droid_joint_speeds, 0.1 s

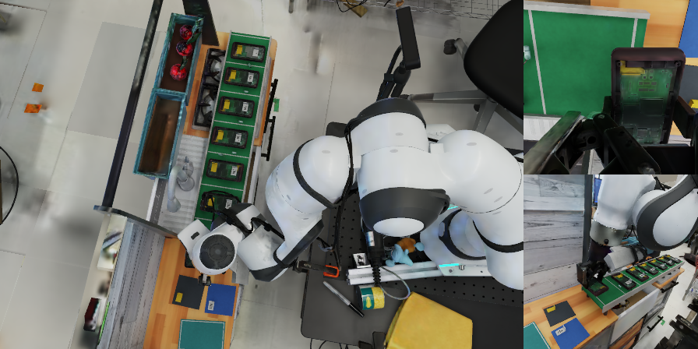R joints -5 48 18 -109 -49 162 45, 619 174 121, 19 3 -98, -12 99 0, 59. Camera 455 201 1291, 5 -24 -97, -98 -19 0

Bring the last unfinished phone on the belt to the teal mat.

[0.47, 0.23, -0.02, 0.35, 0.02, -0.19, 0.29, 0.79]
